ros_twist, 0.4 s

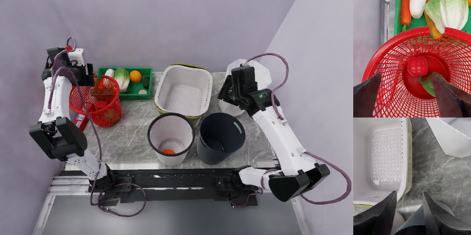R 328 -225 304, 78 -4 -63, -24 -94 -25, 41. L 445 443 261, 73 13 -68, 7 -99 -11, 80. Camera -124 6 864, 51 -2 -86, -1 -100 2

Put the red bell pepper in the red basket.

right_twist: {linear: {x: 0.000, y: 0.000, z: 0.000}, angular: {x: 0.00, y: 0.00, z: 0.00}}
right_gripper: {position: 0.042}
left_twist: {linear: {x: -0.086, y: -0.080, z: 0.151}, angular: {x: 0.03, y: -0.46, z: -0.03}}
left_gripper: {position: 0.080}
